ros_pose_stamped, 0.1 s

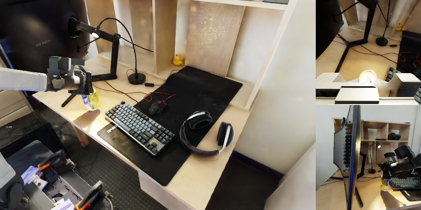R 444 195 138, 77 34 -54, 40 -92 0, 52. Camera 84 -471 621, 62 44 -65, 56 -83 -2
pose: {position: {x: 0.4438, y: 0.1949, z: 0.1376}, orientation: {x: -0.858, y: -0.181, z: -0.470, w: 0.099}}
gripper: {position: 0.0525}

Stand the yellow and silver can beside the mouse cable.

pose: {position: {x: 0.4383, y: 0.1992, z: 0.1034}, orientation: {x: -0.868, y: -0.190, z: -0.448, w: 0.099}}
gripper: {position: 0.0472}
